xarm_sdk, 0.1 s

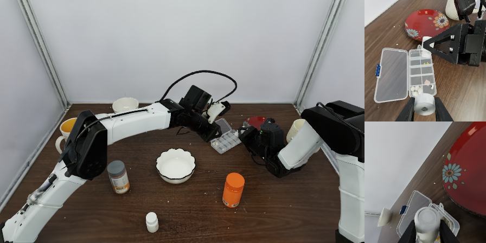R 468 -238 54, 92 26 -29, -9 -58 -81, 28. L 419 -125 100, 38 -64 -67, -86 -50 0, 24. Camera -193 -8 648, 78 1 -63, 1 -100 0
right.set_servo_cartesian([468.2, -237.6, 54.0, -109.5, -30.6, -63.9])
right.set_gripper_position(268)
left.set_servo_cartesian([419.0, -125.3, 100.4, -179.6, -47.9, -60.0])
left.set_gripper_position(234)

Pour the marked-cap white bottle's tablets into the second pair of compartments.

right.set_servo_cartesian([466.7, -234.0, 54.0, -111.8, -38.9, -58.6])
right.set_gripper_position(0)
left.set_gripper_position(0)
